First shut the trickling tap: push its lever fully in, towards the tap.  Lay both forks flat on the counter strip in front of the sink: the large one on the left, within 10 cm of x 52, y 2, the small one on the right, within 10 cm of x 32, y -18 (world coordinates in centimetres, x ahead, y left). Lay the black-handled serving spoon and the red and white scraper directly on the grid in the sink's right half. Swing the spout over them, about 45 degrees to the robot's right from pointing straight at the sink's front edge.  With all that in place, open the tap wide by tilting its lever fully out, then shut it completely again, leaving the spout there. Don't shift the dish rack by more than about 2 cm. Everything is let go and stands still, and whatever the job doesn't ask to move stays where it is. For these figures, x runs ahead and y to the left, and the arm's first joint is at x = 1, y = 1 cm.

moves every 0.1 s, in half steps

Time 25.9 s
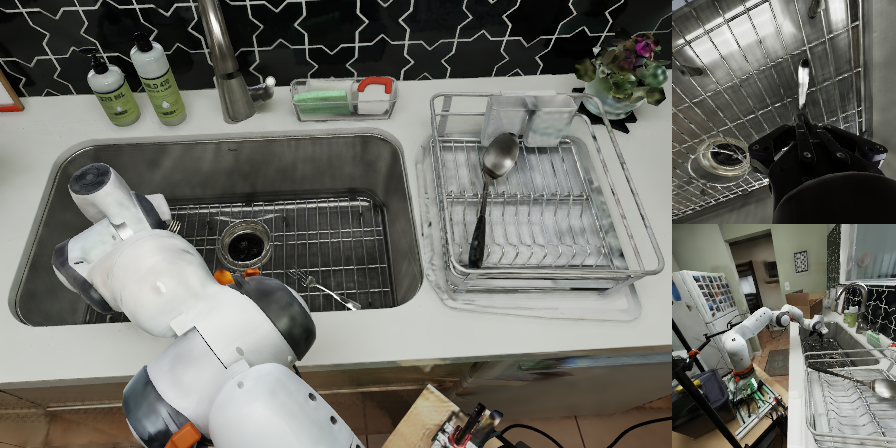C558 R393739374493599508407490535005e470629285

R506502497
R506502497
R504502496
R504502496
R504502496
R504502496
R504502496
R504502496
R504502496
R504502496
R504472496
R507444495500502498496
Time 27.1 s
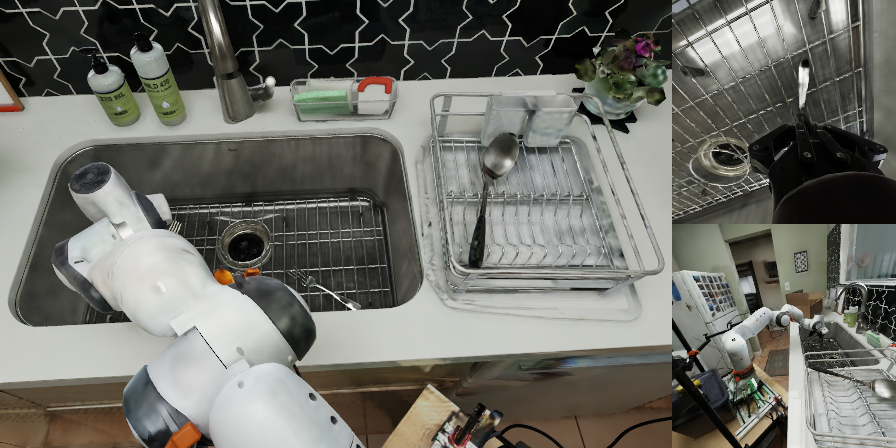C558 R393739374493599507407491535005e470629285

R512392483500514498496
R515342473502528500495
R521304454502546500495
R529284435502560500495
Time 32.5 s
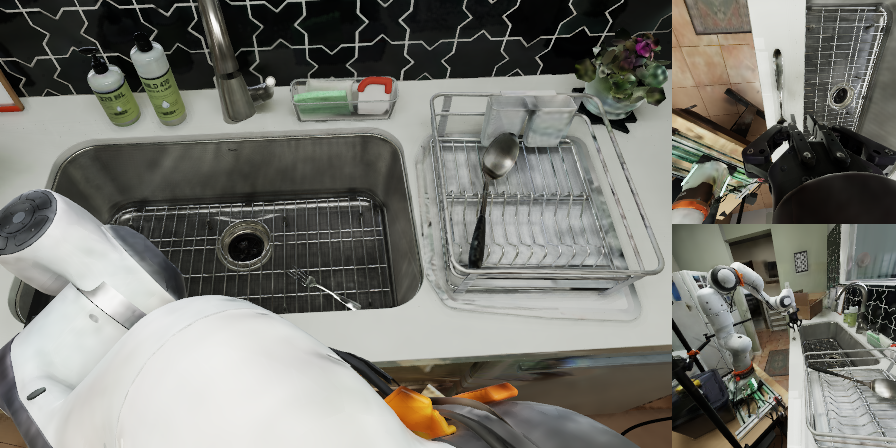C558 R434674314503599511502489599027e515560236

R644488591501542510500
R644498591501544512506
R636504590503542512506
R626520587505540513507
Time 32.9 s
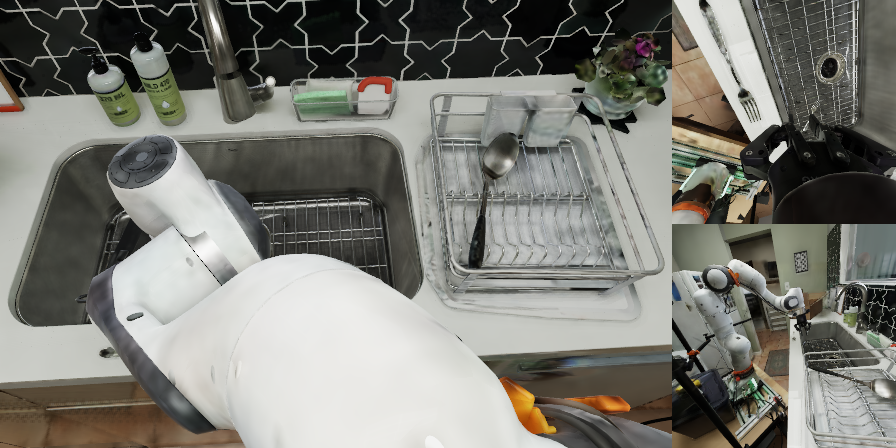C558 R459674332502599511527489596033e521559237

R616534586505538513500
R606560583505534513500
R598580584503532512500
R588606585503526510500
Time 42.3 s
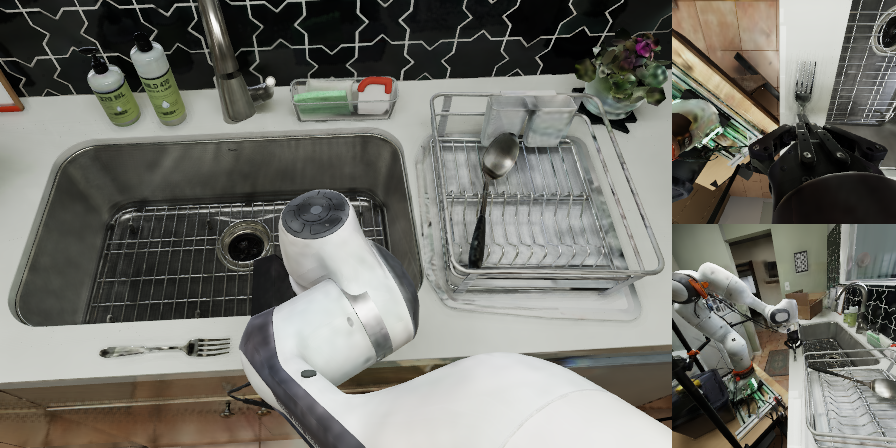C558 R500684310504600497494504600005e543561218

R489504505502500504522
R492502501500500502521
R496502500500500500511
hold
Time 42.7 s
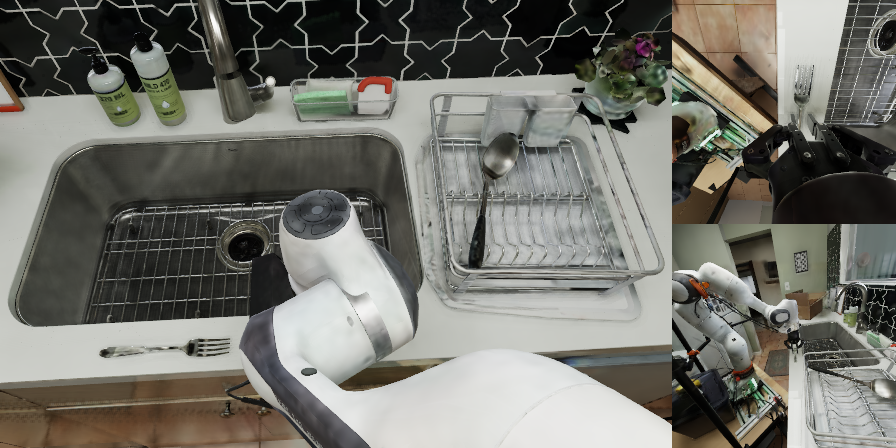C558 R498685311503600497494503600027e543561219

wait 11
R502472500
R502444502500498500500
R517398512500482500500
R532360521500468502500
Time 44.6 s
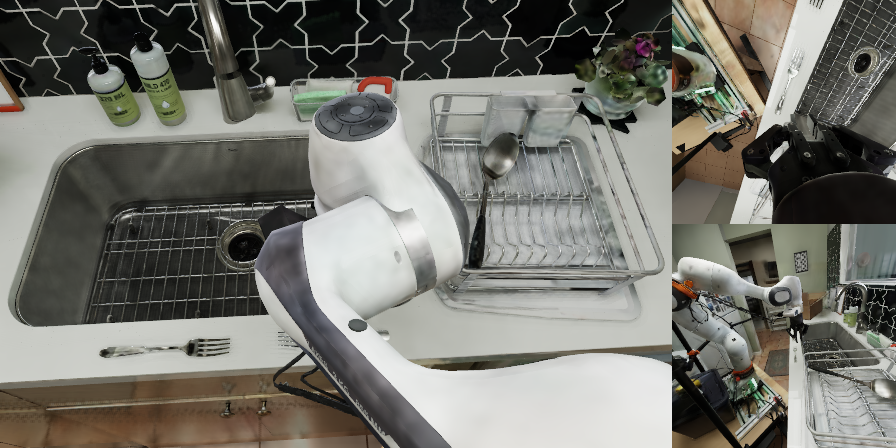C558 R507658320502600500462501592027e551564212

R615396572498416502508
R619418576498420500500
R632452584496430498500
R642476591496436496500
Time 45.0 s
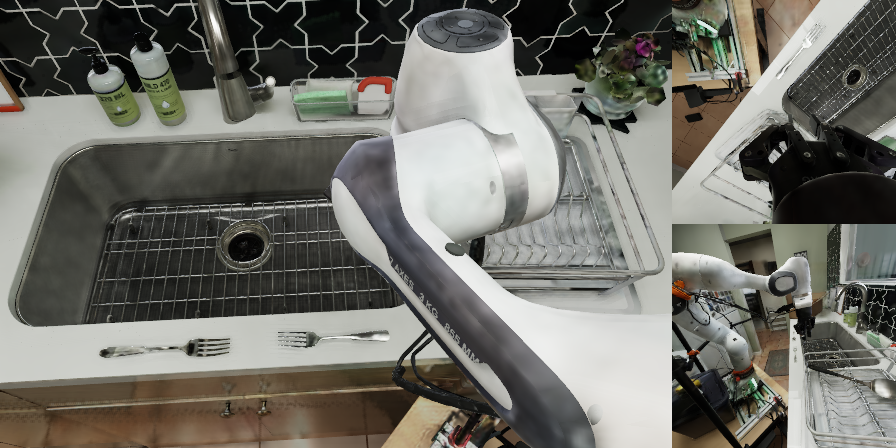C558 R527644334498600503427497568036e555565215

R649496597494442495500
R654504604495446493500
R650508608497450494500
R644506611499452494500
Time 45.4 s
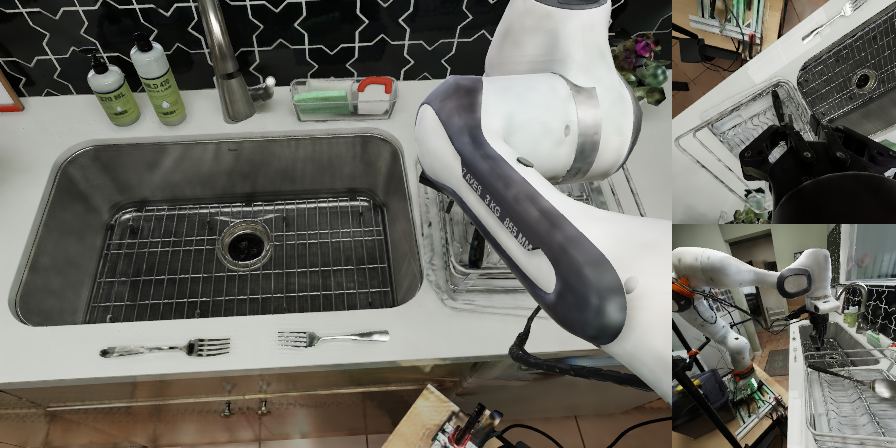C558 R549646347497600501412497547036e552563226

R617502596499460494500
R594496580501468492500
R559488554501478490500
R533484535501486490500
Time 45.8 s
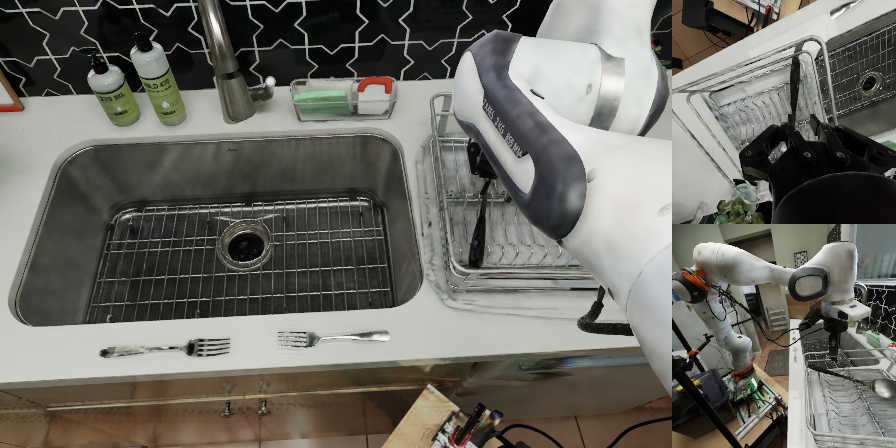C558 R562648356497600500406497534036e543562239

R514486522501492492500
R507488513500494496500
R507492507
R506492505
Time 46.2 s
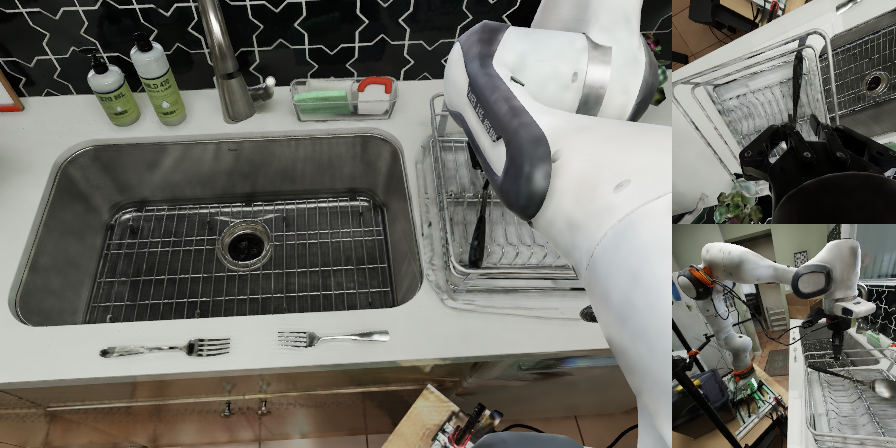C558 R563647358500600500405500532036e539561241

R504494502
R500496502
hold
hold
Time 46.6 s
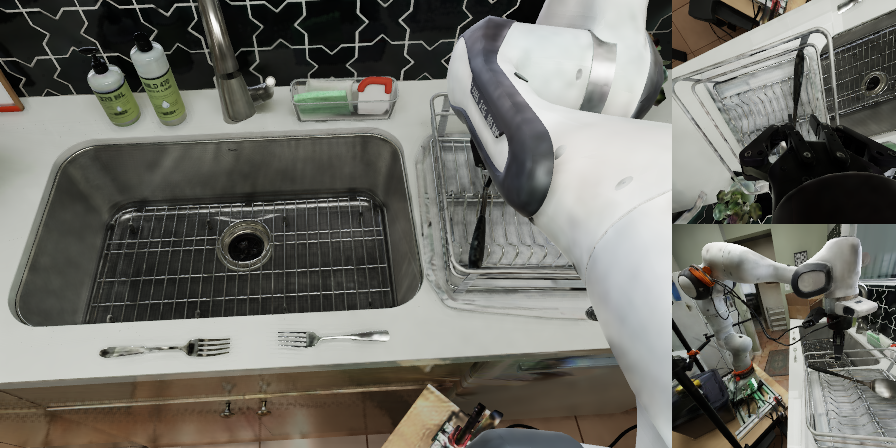C558 R564646358499600501405499531036e538561241

hold
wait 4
R498524496494500501500
R498530496494500501500
R498554496488500501500e526510525
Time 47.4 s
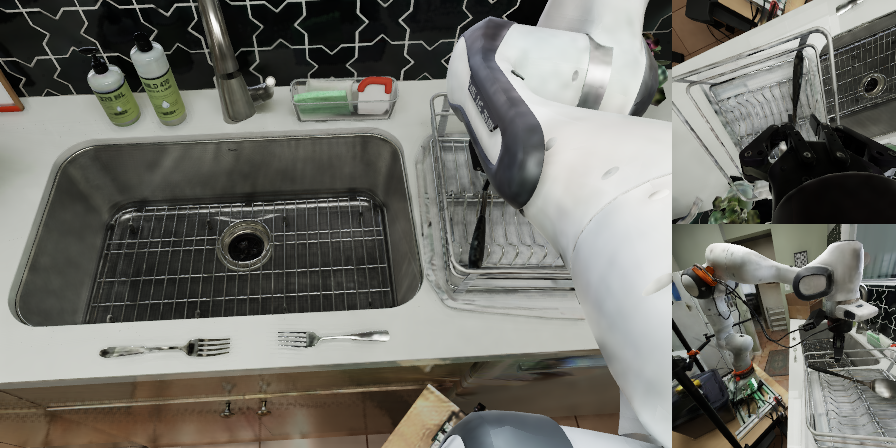C558 R563649358498600499405498531036e538562244

R497574494484498500500
R493598491479498504500
R489612489479500508500
R487618491479502512500
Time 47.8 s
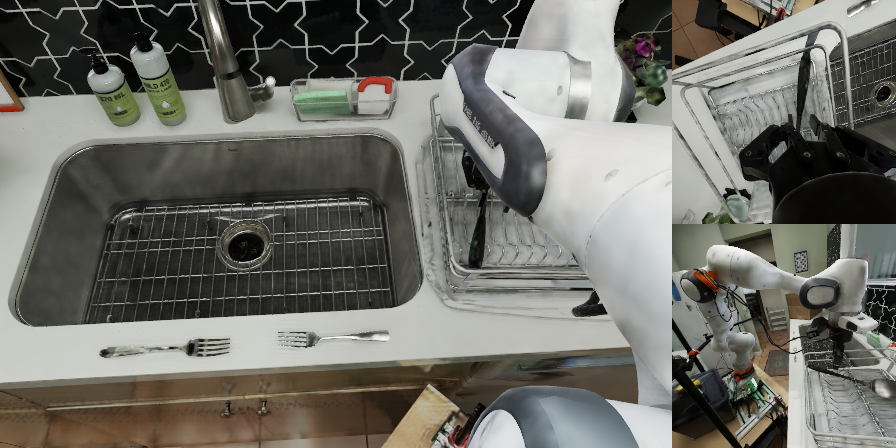C558 R564659356500600490404503529036e544564247

R487602493483504512500
R488580495487504511500
R490550499491504507500
R494526501494504501500
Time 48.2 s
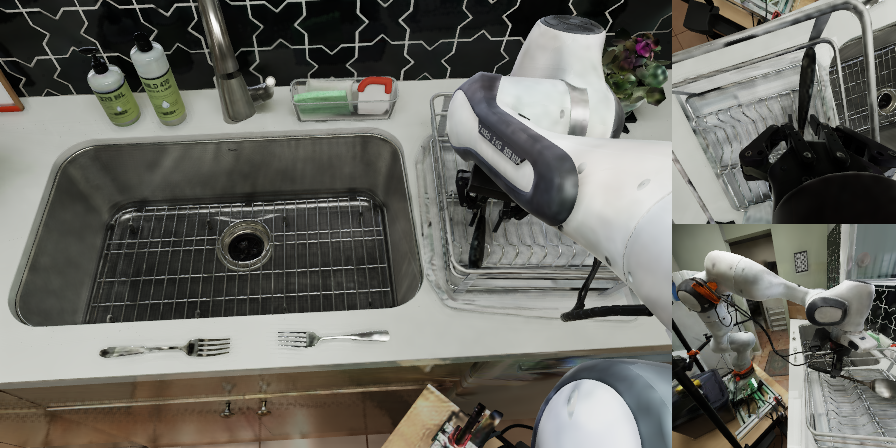C558 R562671355494599484404499529036e553568251

R498512504
R500504504
R500504504
R502504504
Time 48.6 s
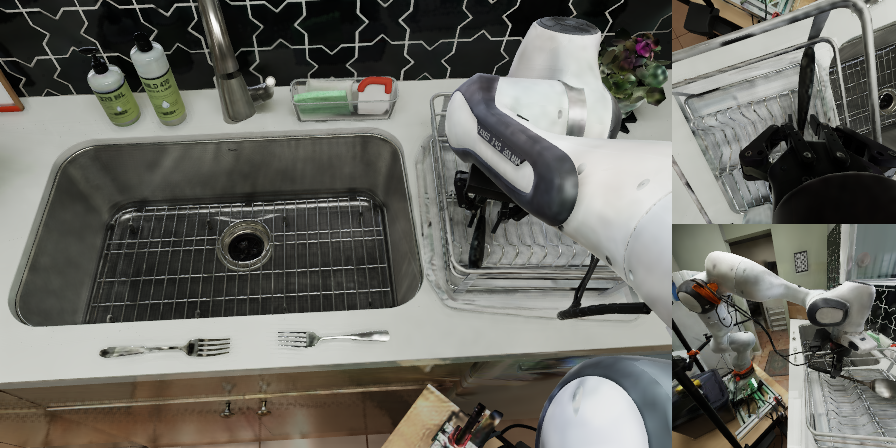C558 R562671355495599484405500530036e554569251

R500506504498502500464
R498504504500502502464
R498504502500500502467
R500500502500500502477
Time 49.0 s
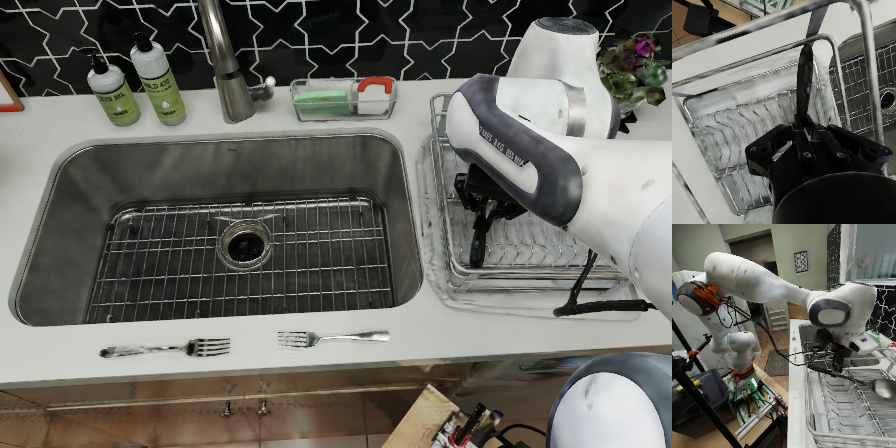C558 R562672355494598483405500531015e556570252

R500500500500500500485
R500500500500500500485
R500500500502500498485
hold
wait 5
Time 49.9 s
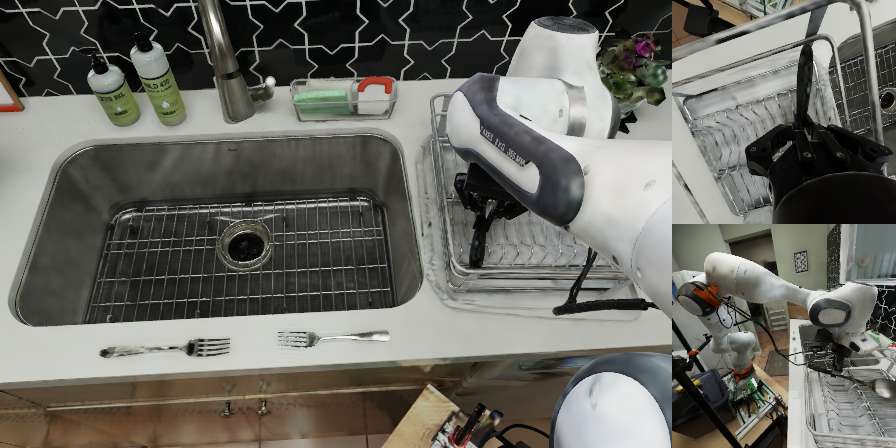C558 R562672355494598483405500531015e556570252

hold
hold
hold
hold
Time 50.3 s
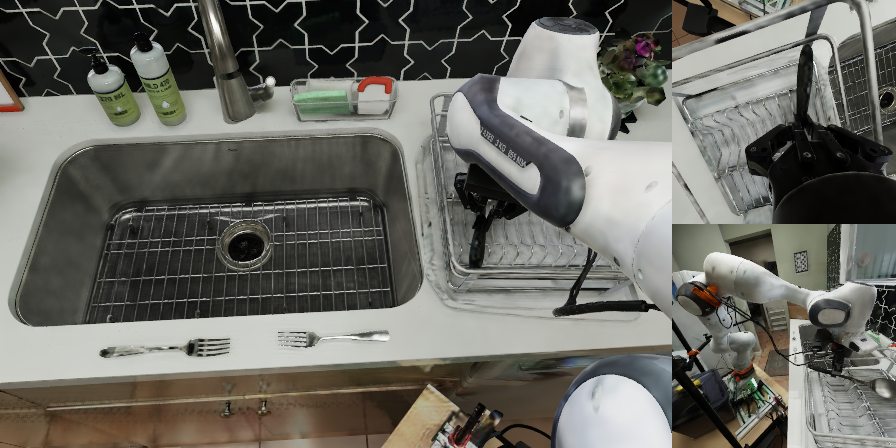C558 R562672356494598483405500531015e557570252

hold
R500474498
R500448496
R499412492
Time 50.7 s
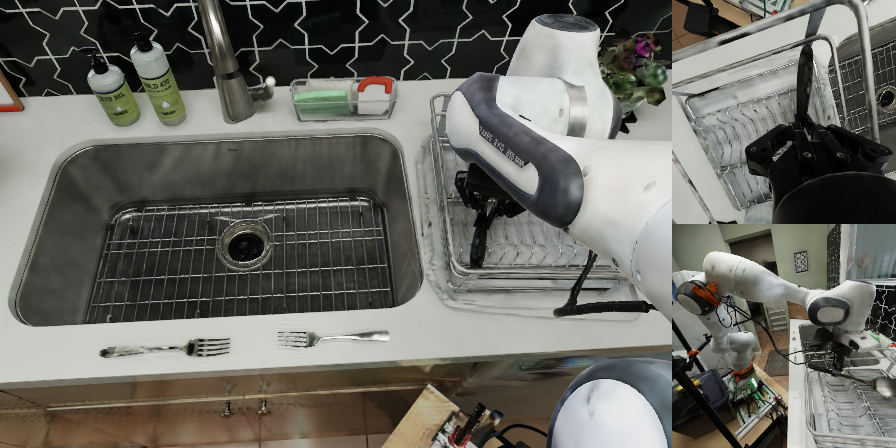C558 R562669356495599485405500531015e555569251

R497382488
R490354479
R483340472494498501490
R456362475496500502490e416470475
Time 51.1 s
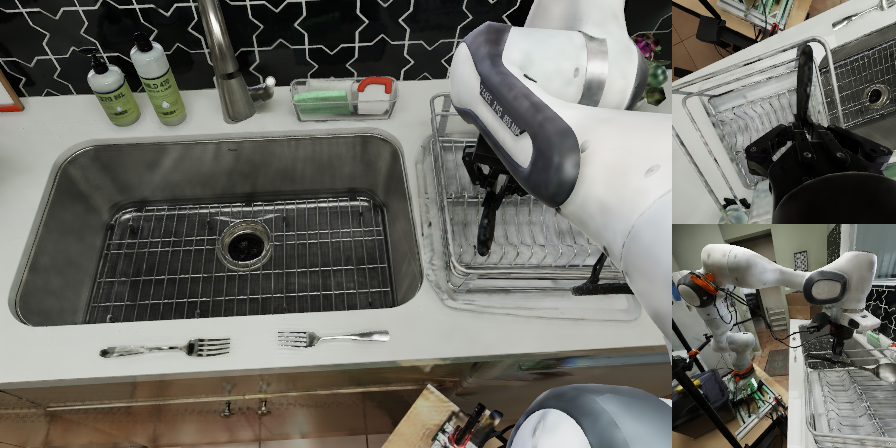C558 R561652355496599486405500533015e547565247

R434388479498500500490e398472480
R391430487502504500490
R368462491500506498490
R388482491500508498490e506496477
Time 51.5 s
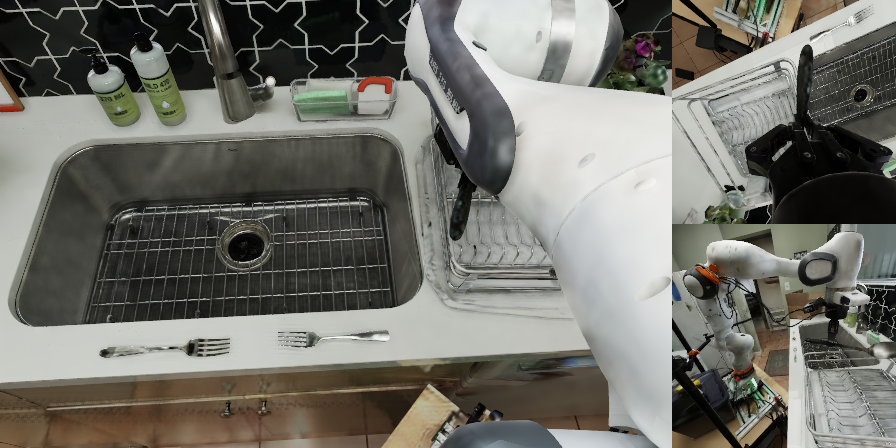C558 R547642355498599488406502534015e537562244

R370492495504512500490e520500480
R361492504508514501490
R340488508512516503490
R330486511514516503490
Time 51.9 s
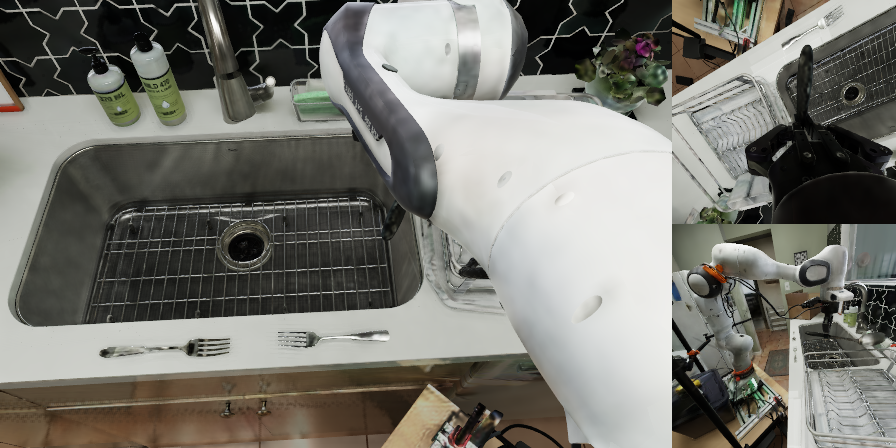C558 R525643356501600491409504540015e534561243

R338496512514516503490
R348508513514514503490
R372536517512512503490
R385560523510512503490
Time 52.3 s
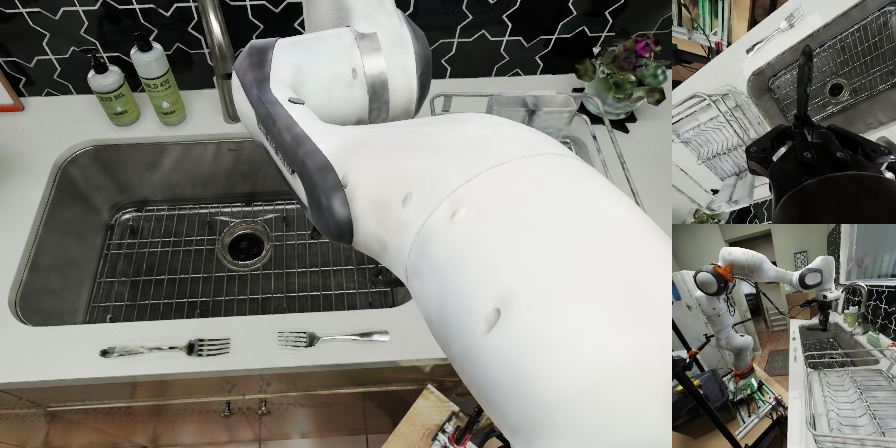C558 R502647359501600499411501546015e528561244

R411596529508510505490
R432622535508508503490
R455646544508504503490
R471660549508500501490
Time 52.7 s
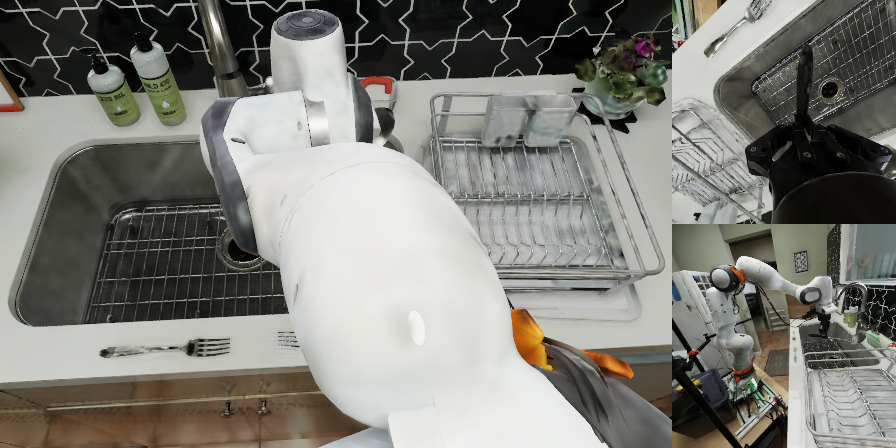C558 R491667362498600503414497550015e512563248

R482668555508498499490
R484674559508498499490
R480674560508496499490e392586592
R474672562510496501490e414594596
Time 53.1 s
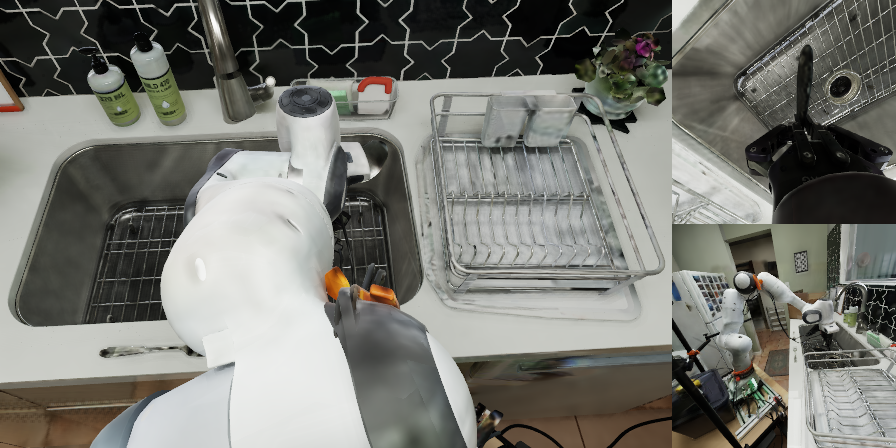C558 R491693367500600506414497551015e493572258

R468660559508494505490
R464644559507494507490
R465610547503494506490
R467584533501494506490
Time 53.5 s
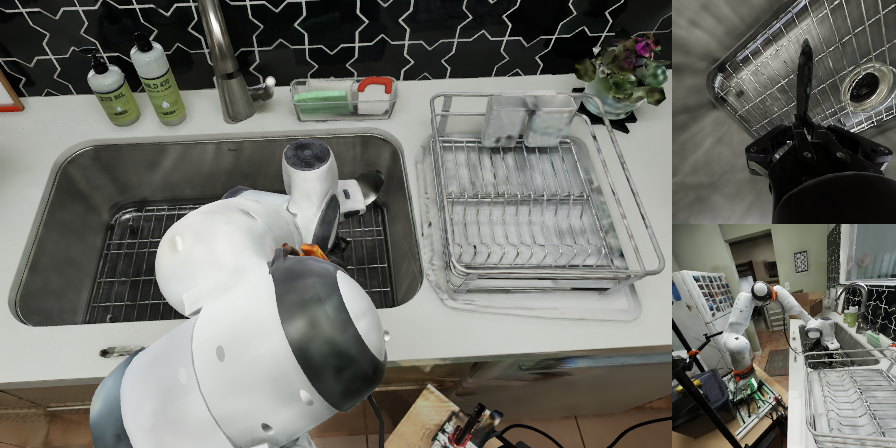C558 R491723370502600507414498552015e483587272

R468560517497494506490
R468548503495494508490
R470540497493494507490
R471536493491494507490
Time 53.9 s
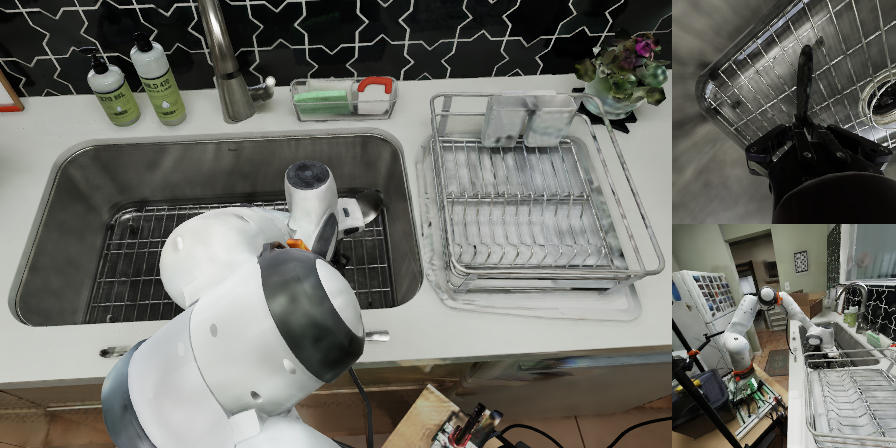C558 R492736366503600502414502552015e481594277

R472522499493494507490
R469512505495494508490
R465494513499494510490
R500500500500500500490
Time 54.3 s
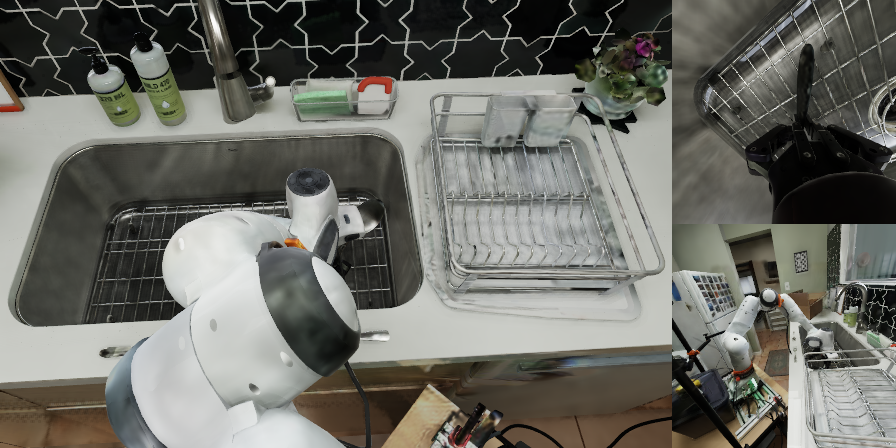C558 R493739365504600500414503552015e480596278

hold
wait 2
R492496499500498502525
R486492501500498502525
R484492500500498504525
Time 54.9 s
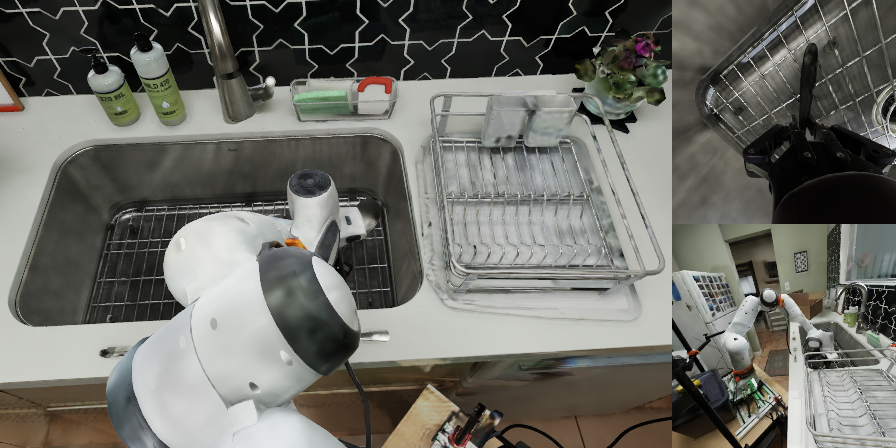C558 R494740364505600500415504552029e480596278

R471486507499496506516
R500500500500500500506
R500500500
hold
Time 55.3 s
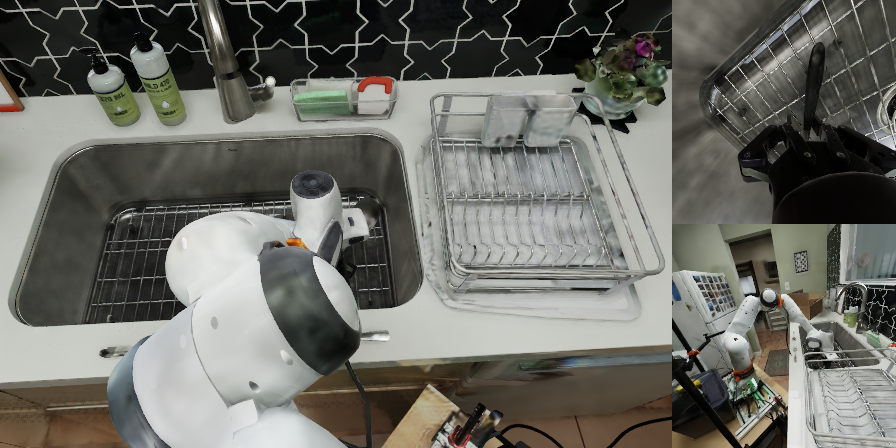C558 R495740364505600499415505552040e480596278

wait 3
R498494502
R497490506
R495478514504500500500
R494468519506500503500
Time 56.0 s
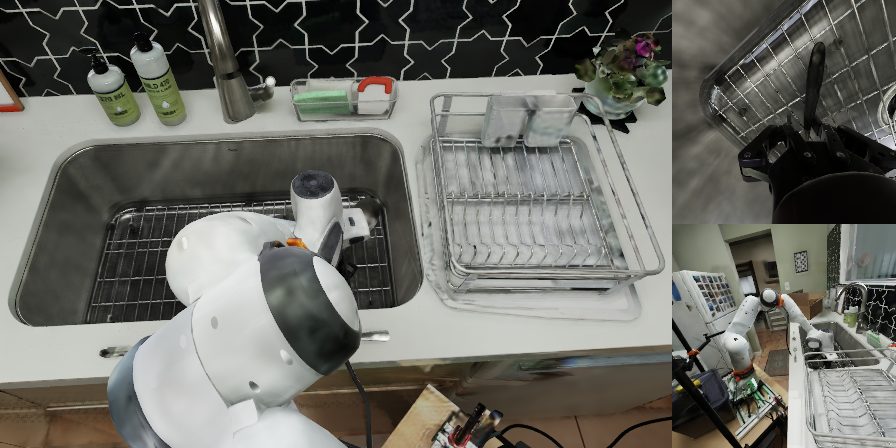C558 R496740364506600500415505553040e480596278

R491454527508500503500
R482442534510500503500
R477444530508498505500
R472448523505498507500
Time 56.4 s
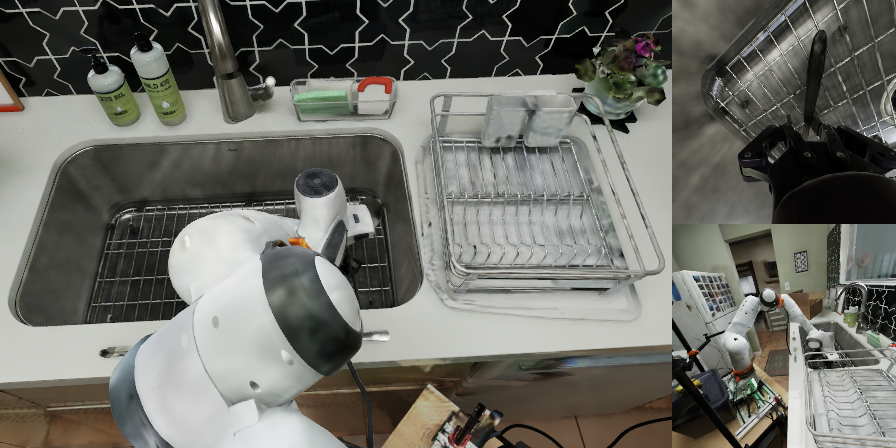C558 R499738366507600503416504554040e481596278

R466454517503498506500
R464456514503498506500
R464458514503498506500
R465458513503498506500
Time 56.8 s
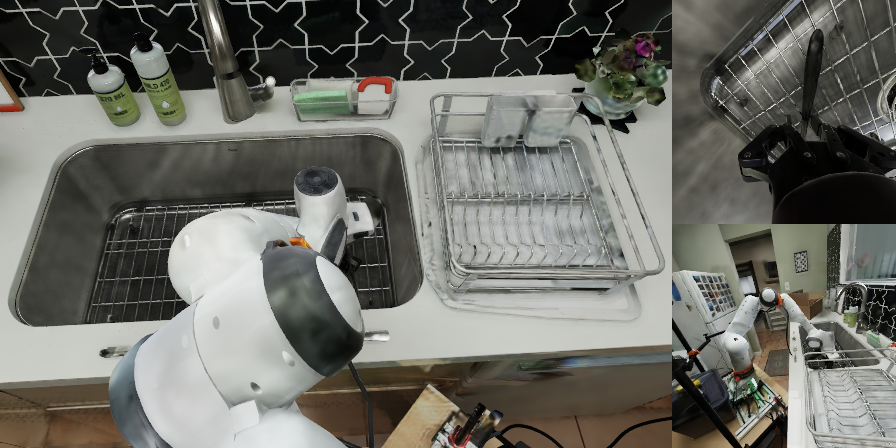C558 R498737368506600504415503553040e481595278

R469462511501498506500
R479472504
R490486497
R499498492
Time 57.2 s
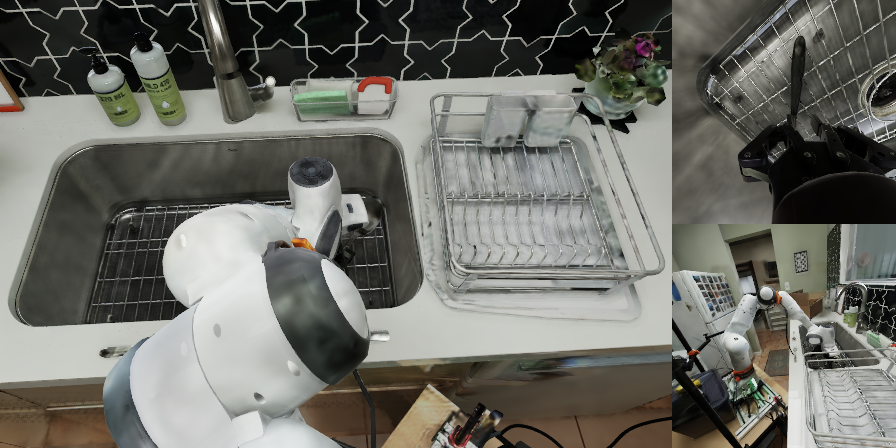C558 R494732369503600505415500553040e482593276

R503506492
R503508494
R504506496
R504506498
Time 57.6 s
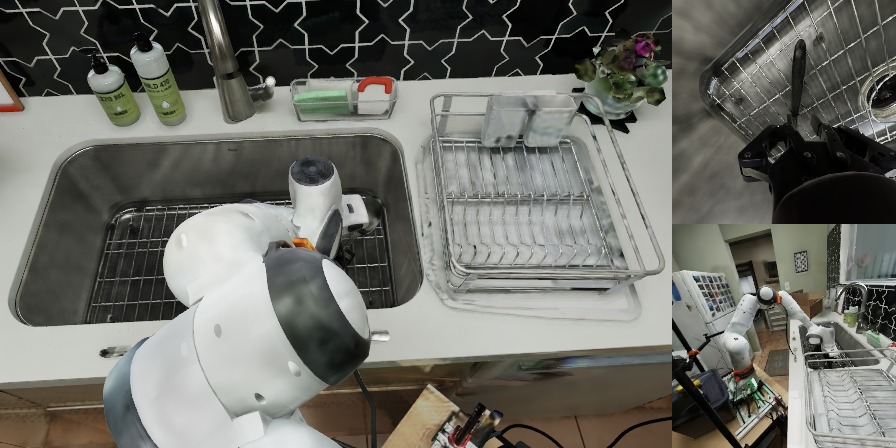C558 R494732368503600504415501553040e482593276

R504506500
R504504500
R502504502
R502504502
R502504502
R502504502
R502502504
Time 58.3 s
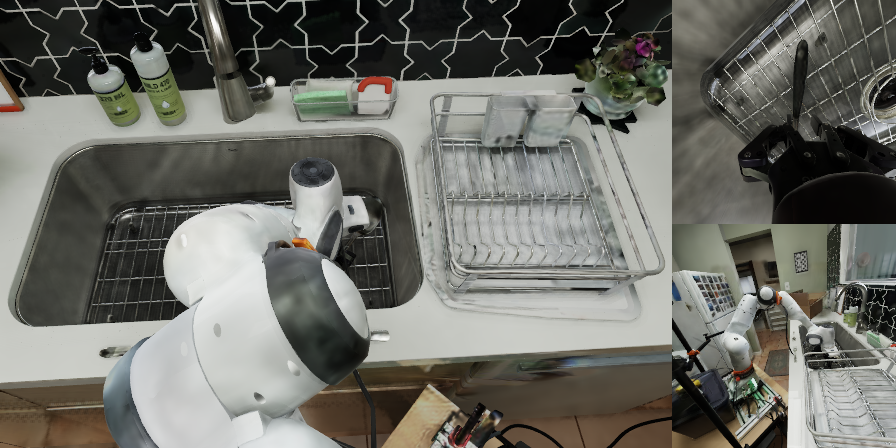C558 R494733368504600504415501553040e482593276

R500500504
R500500504
R500500504
R499474506
R499446506
R499398508504500500500
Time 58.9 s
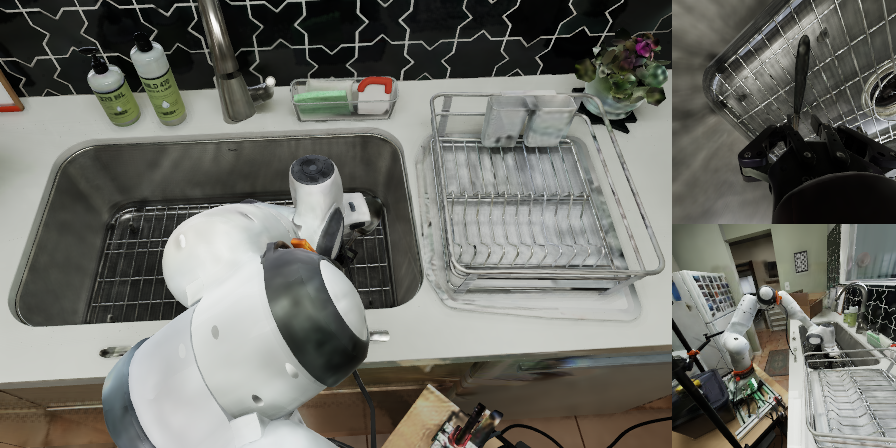C558 R496730370506600505415502552040e482591275

R493356505
R489326507503502506500
R491312505505502509500
R494312503507502511500
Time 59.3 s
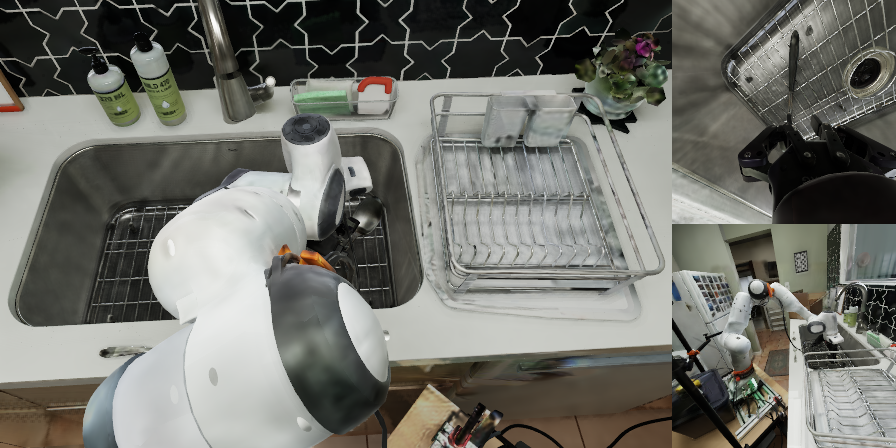C558 R497707376507599510415501552040e485582267

R496316502507502511500
R499328508507502511500
R500336518507502511500
R506348541509500509500e567456471
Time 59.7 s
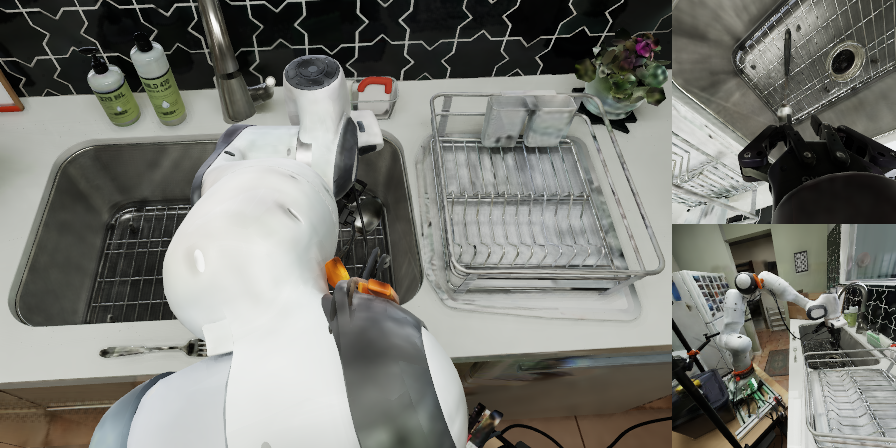C558 R499681380505599516415496553040e493573260

R512358558511500509500e555472490
R520374580513500507500
R528386599515502508500
R538404620518500506506
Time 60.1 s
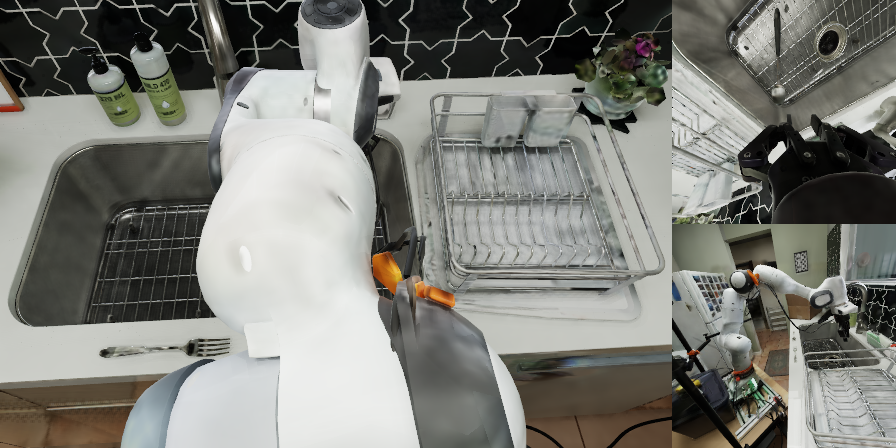C558 R503662392503597524416489554040e499571260

R540418639518498506506
R541442655518496504510
R539460667516496502505
R535484674516496502508
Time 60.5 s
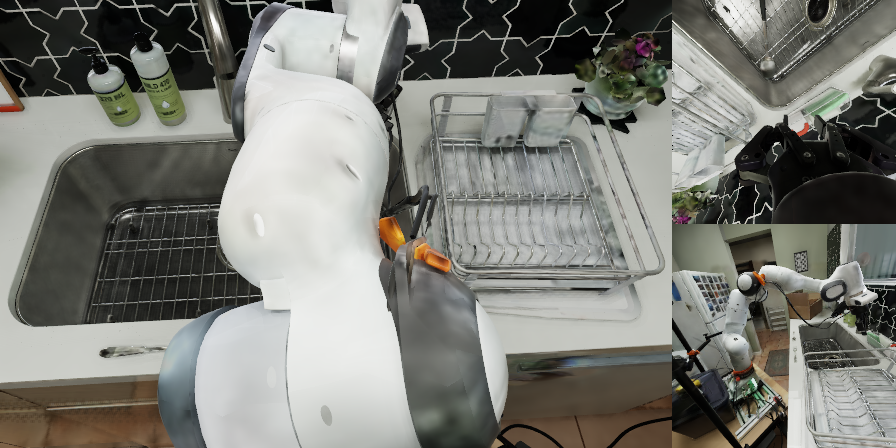C558 R512650412501594535418481554051e500578271

R532500680514496501500
R526522680512494501505
R522536677510494501500
R513540648508492501500
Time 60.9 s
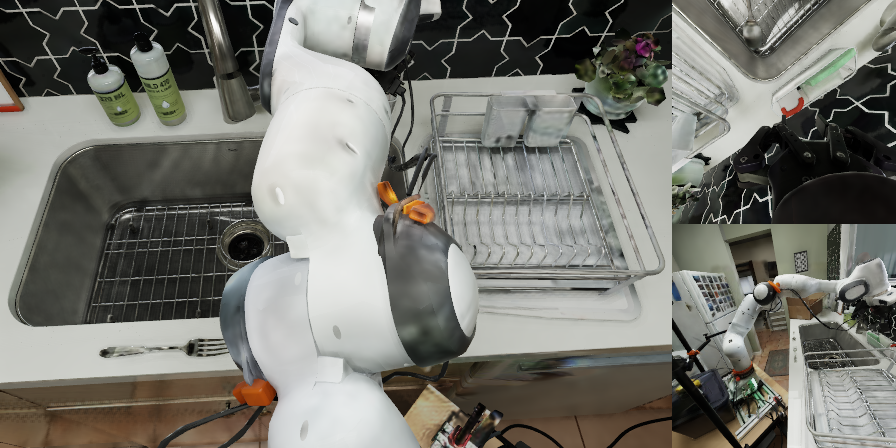C558 R519651435501591541418477553057e503593288

R506538623506492501500
R494526582504494502500
R485512551504494504500
R479502528502496504500
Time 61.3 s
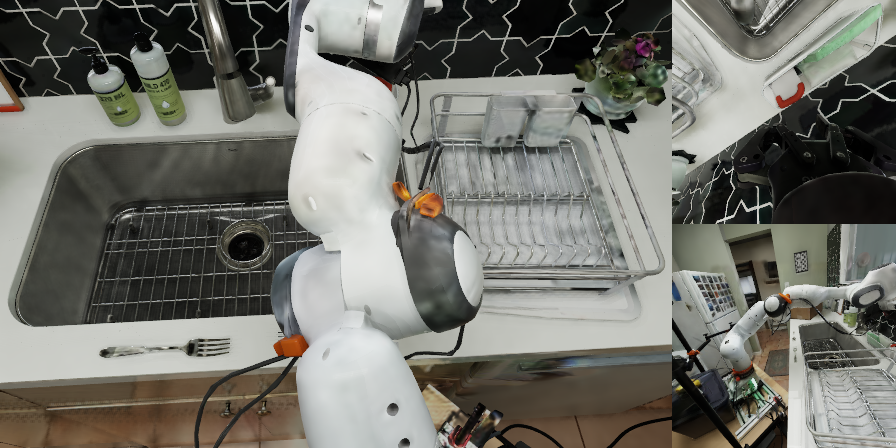C558 R521656446502590543417478551057e510607298

R477496514501496506500
R479494508499496506500
R485496505499498506500
R492500503499498506500
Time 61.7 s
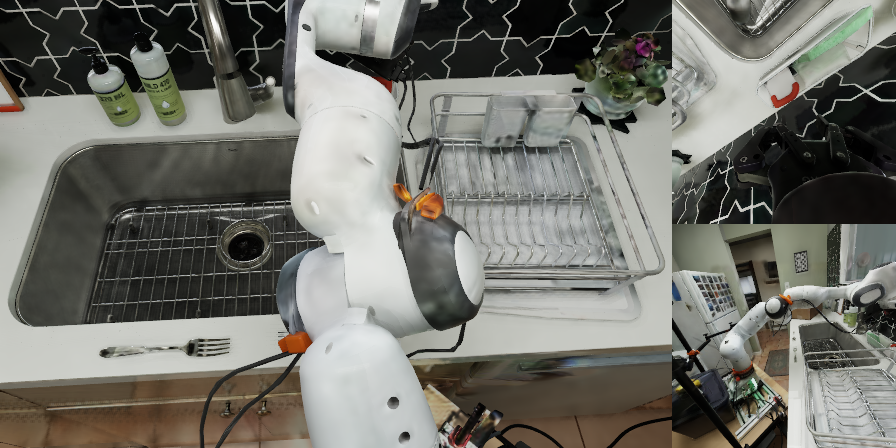C558 R519655448501590543417477550057e511609300

R496504504
R498504502
R498504500
hold
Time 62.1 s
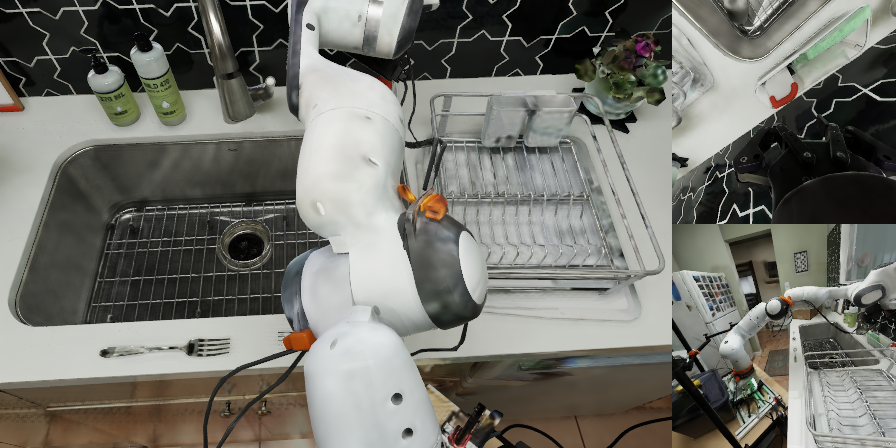C558 R519655448499590543417475550057e512610300

hold
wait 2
R500502500499518508500
R500506500500538518500
R502510502499562530500
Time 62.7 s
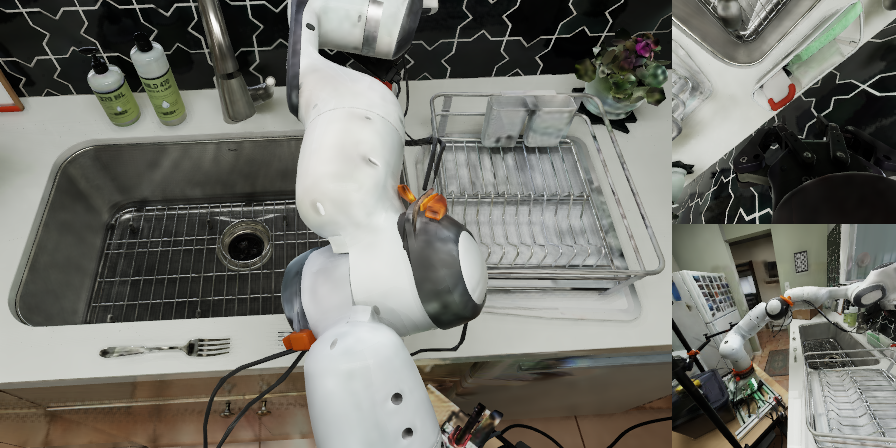C558 R518656448498590543424471558057e512611300

R504516502500578536500
R508518503500586540500
R508520505500592540500
R508520505500590540500
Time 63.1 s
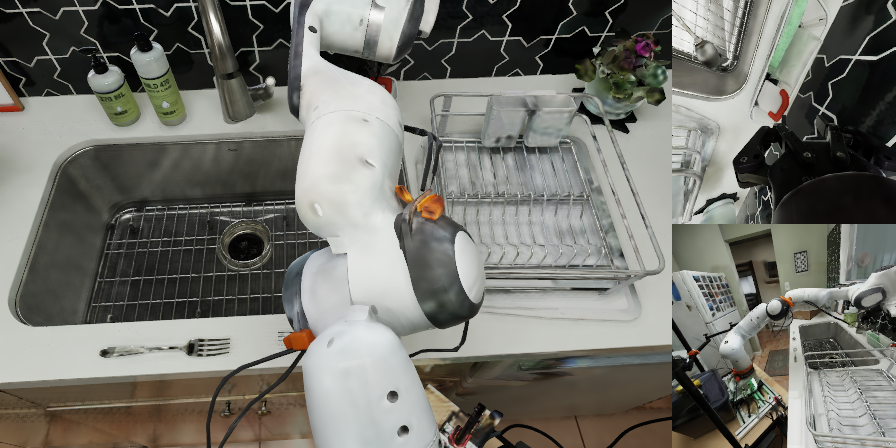C558 R518658449497590544462459583057e512612301

R506522505500586538500
R506538505499564526500
R506552505499542514500
R508562503497524506500
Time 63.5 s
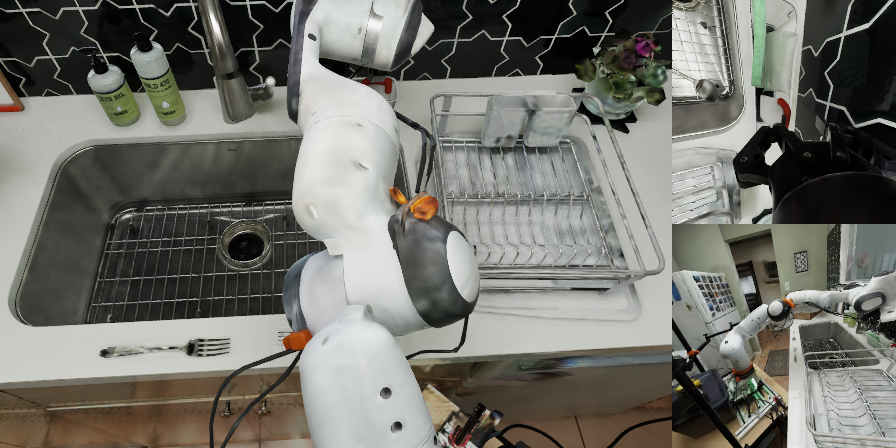C558 R518664449497591542493458590057e511614302

R508566505500514502500
R508554501502510498500
R508542497502508498500
R507532491502506498500
